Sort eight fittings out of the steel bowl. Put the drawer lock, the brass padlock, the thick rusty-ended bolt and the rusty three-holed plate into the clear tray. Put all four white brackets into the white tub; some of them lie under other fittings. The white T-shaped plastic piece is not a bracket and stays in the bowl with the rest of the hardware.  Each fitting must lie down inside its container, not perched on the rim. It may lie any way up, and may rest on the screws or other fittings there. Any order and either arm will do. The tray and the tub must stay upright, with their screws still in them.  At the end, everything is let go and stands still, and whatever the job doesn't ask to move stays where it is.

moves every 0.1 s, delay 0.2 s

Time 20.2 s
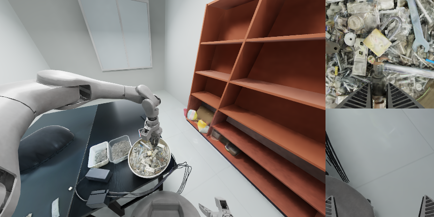C533 R577720287503587550600498498119e555593182 L485646349501600500410501544021e423520315 E500533

L436489505501480500490
L428497504501477500490
L429499503500477500490e459495469
L429500503500477500490e465496469
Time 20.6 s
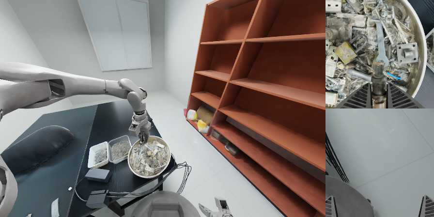C533 R577720287503587550600498498119e555593182 L465640351500600500403500525021e411515308 E500533

L432498506501477499490
L444514504501481499490
L455531502500485500490
L475546499499492500490
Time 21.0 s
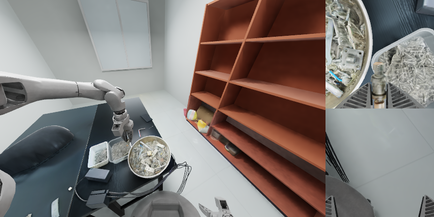C533 R576720287503587550600498498119e555593182 L438641353500600500400500495021e397516297 E500533

L489552498
L498542496
L499530496
L499515498
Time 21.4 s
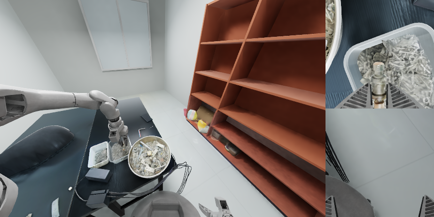C533 R577720287503587550600498498119e555593182 L430658353501600500401501485021e396522297 E500533

L499506498
L499502500
L499502500
hold
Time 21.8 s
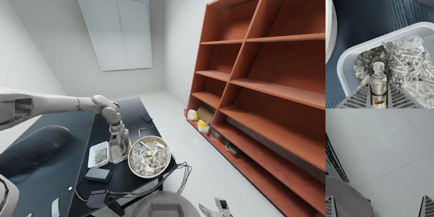C533 R577720287503587550600498498119e555593182 L430662353501600500401500485021e397525299 E500533

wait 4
L500500500500500501514
L500500500500500501512
L500500499500500500511
hold
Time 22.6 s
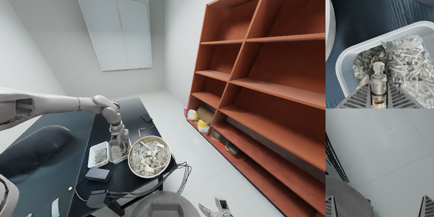C533 R577720287503587550600498498119e555593182 L429662353500600500401500485030e397525299 E500533

hold
hold
hold
hold
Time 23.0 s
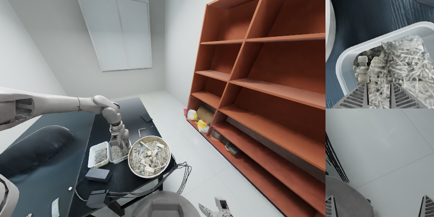C533 R577720287503587550600498498119e555593182 L429662353500600500401500485031e397525299 E500533

hold
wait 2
L500490501
L500481501
L506461498
